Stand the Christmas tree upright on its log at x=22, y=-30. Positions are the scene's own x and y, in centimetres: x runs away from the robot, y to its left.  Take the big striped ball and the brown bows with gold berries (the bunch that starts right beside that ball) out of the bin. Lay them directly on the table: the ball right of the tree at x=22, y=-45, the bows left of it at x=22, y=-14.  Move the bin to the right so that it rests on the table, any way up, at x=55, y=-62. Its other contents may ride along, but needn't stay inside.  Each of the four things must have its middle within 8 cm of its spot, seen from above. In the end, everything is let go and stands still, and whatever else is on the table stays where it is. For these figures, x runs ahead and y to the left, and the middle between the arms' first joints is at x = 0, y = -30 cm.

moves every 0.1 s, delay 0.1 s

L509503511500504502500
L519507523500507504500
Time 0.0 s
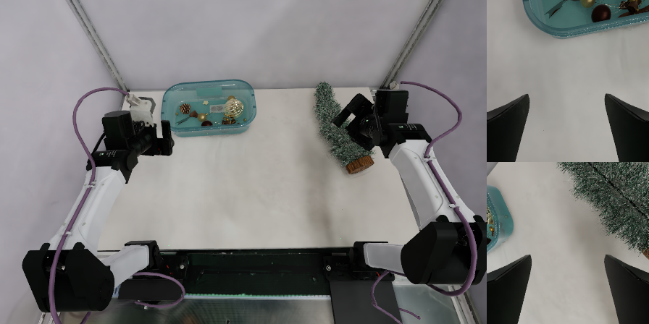C560 R573662373495566575580548463084 L430666368512556582599499487085

L518506523500507504500
L522500531502509505500
L521488537507509505500
L525483546509510506500
L528488548508512506500
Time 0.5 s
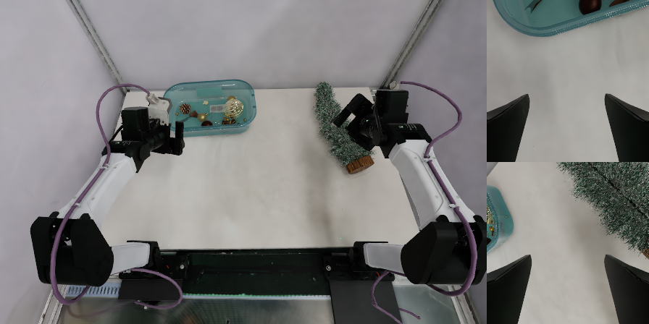C560 R573662373495566575580548463084 L439674377519563575596503473085

L530491547507512506500
L528491547507512506500
L529491547508513506500
L531491546508513506500
L531492546507513505500
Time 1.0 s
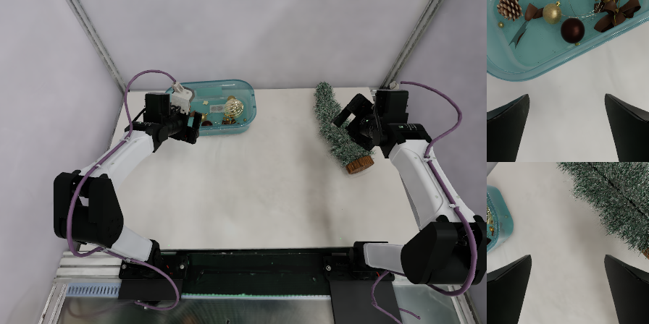C560 R573662373495566575580548463084 L449678390524565572591510460085

L533492545506514505500
L533492545506514505500
L533494542505515505500
L534497539503515505500
L533499535502515505500
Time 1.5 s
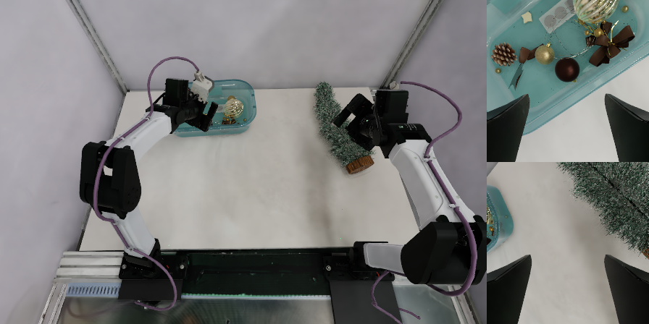C560 R573662373495566575580548463084 L459680407530564570583518448085

L530500530501513504500
L526500524501512503500
L521499518500510503500
L518497515501509502500
L516496513501508501500
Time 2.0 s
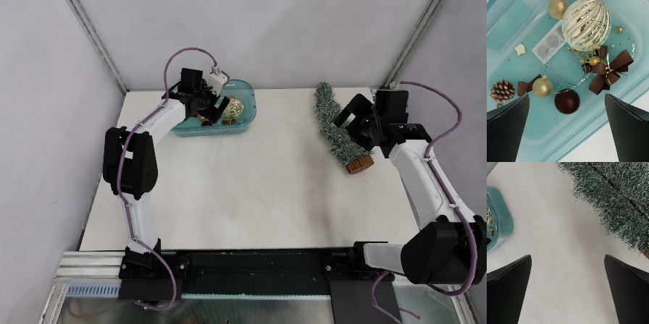C560 R573662373495566575580548463084 L467682417534566567576523439085

L515496510500507501500
L514496509500506500500
L513495509500506500500
L513496508500506500500
L513496508501506500500
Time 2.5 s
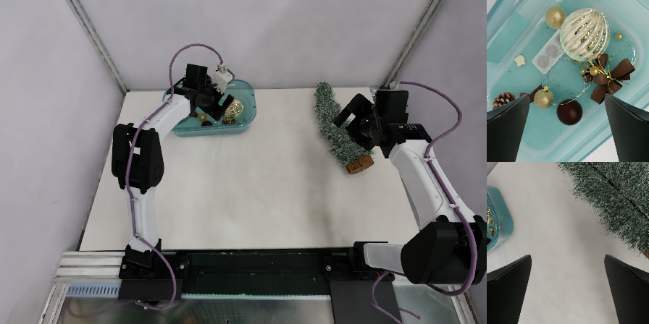C560 R573662373495566575580548463084 L470683420535567565572524435085

L512496506501505499500
L511496503501504499500
L509494503501504499500
L508492503501503498500
L508492503501503498500
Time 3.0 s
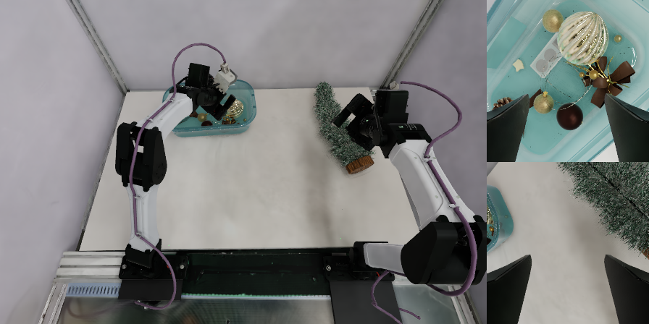C560 R573662373495566575580548463084 L471684421536568564571525434085

L507493503501503498500
L506494502501502498500
L505497501
L503499500
hold
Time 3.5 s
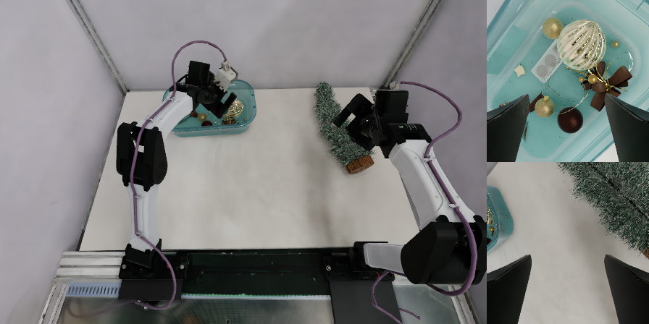C560 R573662373495566575580548463084 L473682422539567564570524433085

hold
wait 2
L508511505
L518521510500501500500
L517521510
L519524512
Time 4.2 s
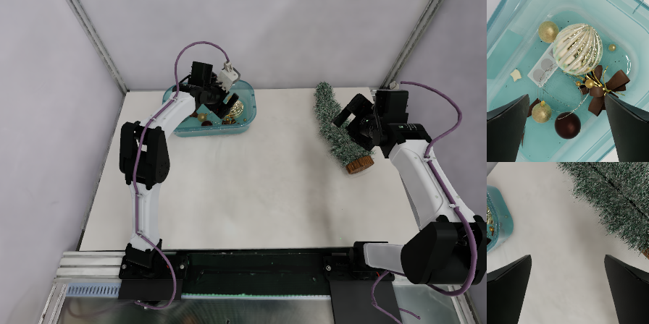C560 R573662373495566575580548463084 L477687423540568562568523430085

L517520515
L516515523504498499500
L515515527505497499500
L508511520504497499500
L505511517503496499500
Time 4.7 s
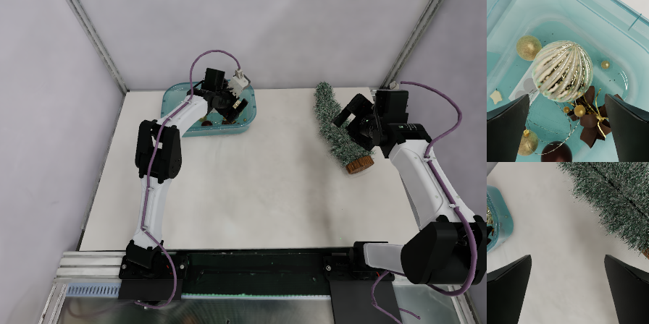C560 R573662373495566575580548463084 L484697428541568560566523428085

L503507516503496499500
L505504519504496499500
L503503516503496499500
L502505512502496500500
L502505510501496500500
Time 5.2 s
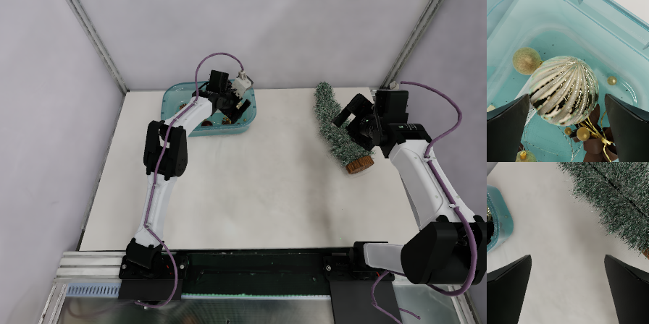C560 R573662373495566575580548463084 L486701432541568561566524429085

L501504510501496500500
L501505509501496500500
L500508506500496500500
L500509506499496500500
L500507506500496500500
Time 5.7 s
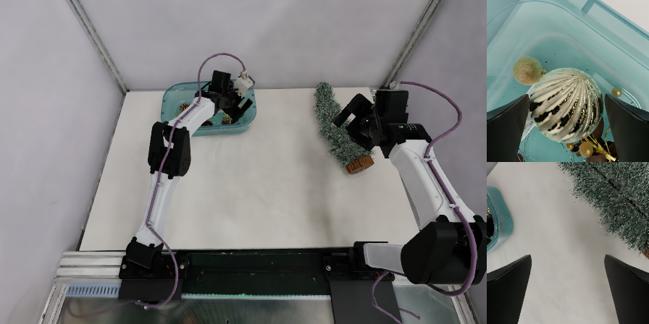C560 R573662373495566575580548463084 L487703435542566562566524429085

L499504505500496500500
L497502502500496501500
L497500502500496501500
L497499502500496500500
L497499502500497500500
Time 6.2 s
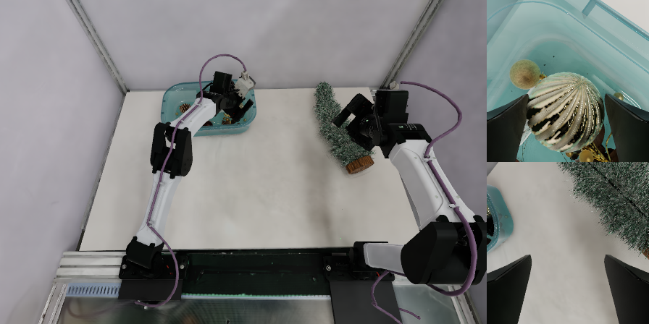C560 R573662373495566575580548463084 L488704436541566562567525430085

L497501501
L498501500
L498501500
hold
hold
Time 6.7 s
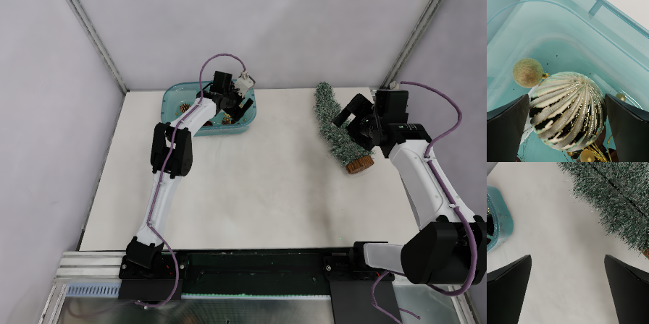C560 R573662373495566575580548463084 L487704436540566563569524431085

hold
L499501500500500500460
L500501500500500500460
L500501500500500500460
L500501500500500500460
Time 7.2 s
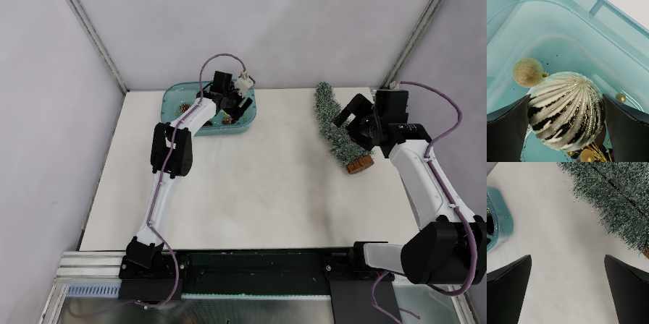C560 R573662373495566575580548463084 L487704436540567563569524431078

L500501500500500500460
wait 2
L500487499501500499490
L500473499502500499490
L498454495503500498490
L497435491505500497490
L492422478504500498490
L494425481505501498490
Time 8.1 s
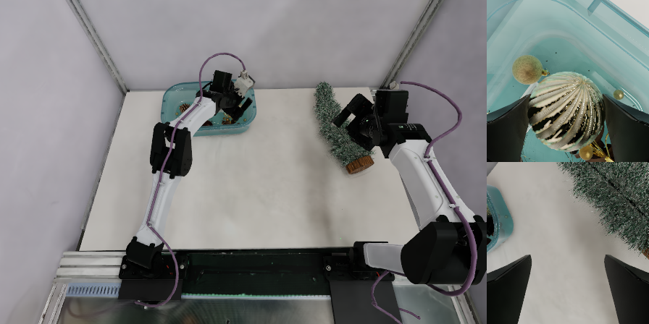C560 R573662373495566575580548463084 L486697433539567563569524431078

L490424474503501499490
L490435472502501500490
L486451464497501501490
L489465470497501502490
L493472481
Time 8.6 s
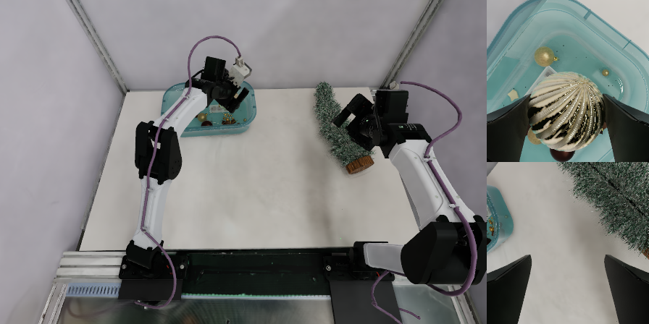C560 R573662373495566575580548463084 L483681426540567563569524431078

L496478489
L497484491
L497483493
L498482493
L498481495
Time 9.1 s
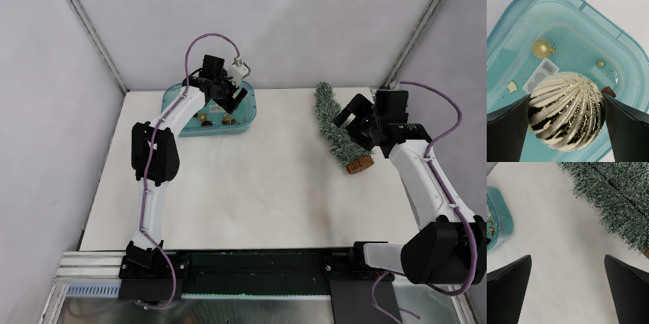C560 R573662373495566575580548463084 L482681424539569561569523431078

L499481497503501499490
L500486499
L500496500
L500505501
L501509501
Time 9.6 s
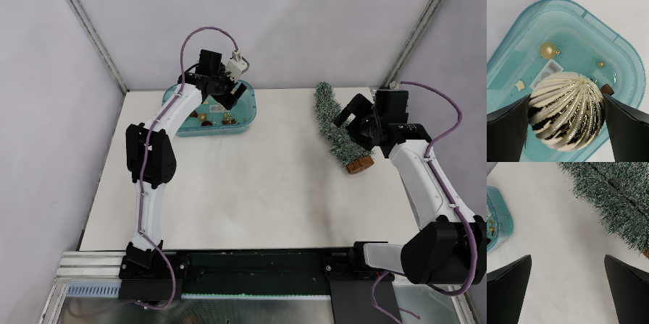C560 R573662373495566575580548463084 L482674423540566564569525432078

L501508501
L501508501
L501508501
L501508501
L502508500
L502507501
L502506501
L501505502
L501504502
L501504502
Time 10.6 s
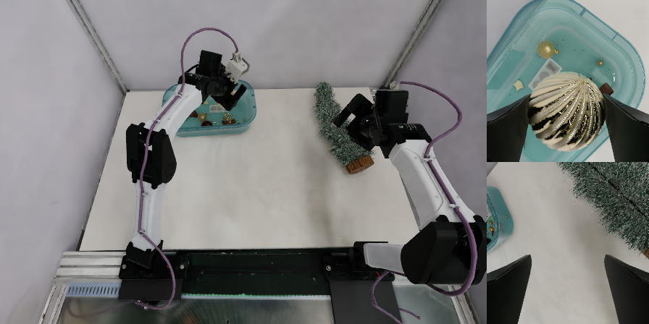C560 R573662373495566575580548463084 L482675423540567563568524431078

L501502501
hold
L500496501
L500496501
L509497488501501500490
L517498476501503500490
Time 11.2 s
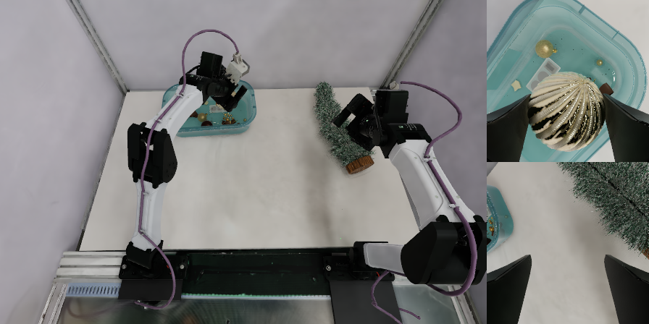C560 R573662373495566575580548463084 L482677423540567563568524431078

L516498475
L520484469503503499490
L522467471507502497490
L521463468508502497490
L523465465507501497490
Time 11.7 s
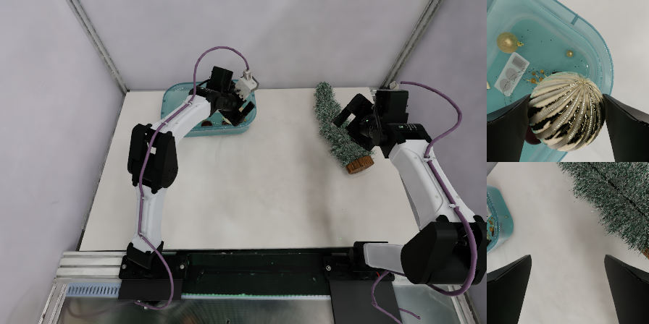C560 R573662373495566575580548463084 L492683409544570556562522424078

L525472463506501497490
L523479462505501498490
L521482463504500498490
L520480465504500498490
L520478466505499497490
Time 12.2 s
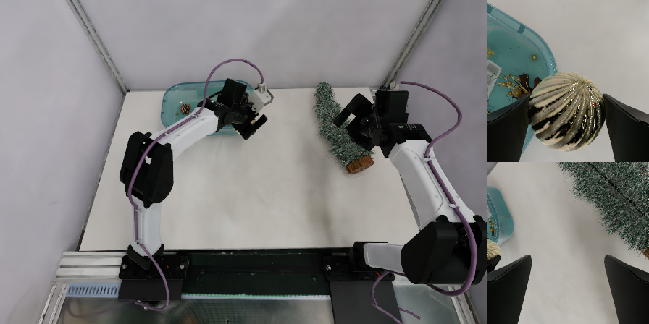C560 R573662373495566575580548463084 L502683395547570553556522420078

L521478465505500497490
L521479463504500497490
L521480464504500497490
L520481464504499497490
L519482464504499497490
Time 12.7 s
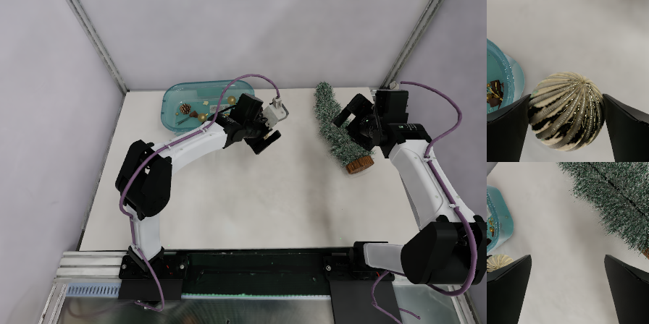C560 R573662373495566575580548463084 L514683378552570549549523416078

L519483465503499497490
L519482465503499497490
L519483466503499497490
L518484465503499497490
L519485465503499497490
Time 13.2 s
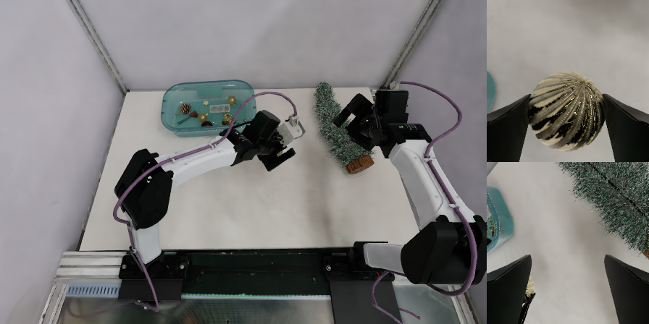C560 R573662373495566575580548463084 L524683363555570546544523413078

L519485465503499497490
L519485466503498497490
L518489466503499497490
L517493467503499496490
L516497468503499496490
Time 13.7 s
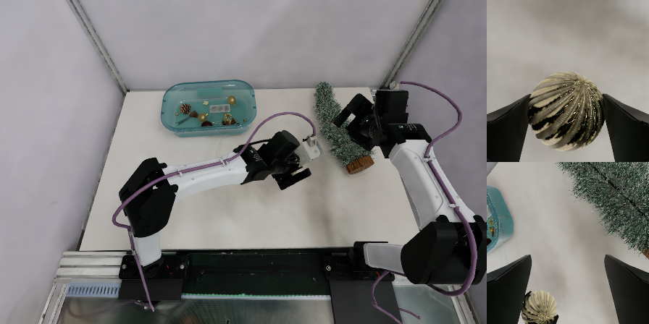C560 R573662373495566575580548463084 L534685349558570542538523410078

L514506474503497496490
L514512480503495496490
L512519485502494496490
L509526492502493497490
L506531496502494499490
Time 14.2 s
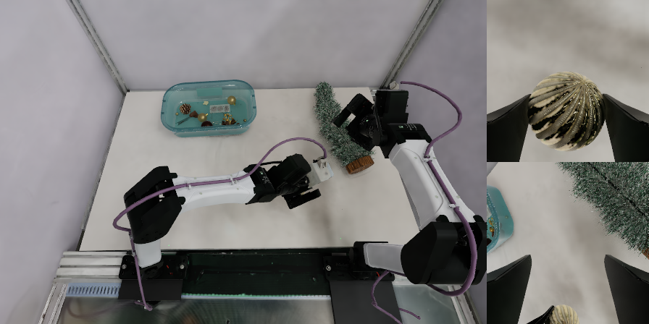C560 R573662373495566575580548463084 L540691338561567542536523410078

L503530499501494500490
L502524501502494499490
L501512503502494498490
L500509504502495498490
L500508504502495498490
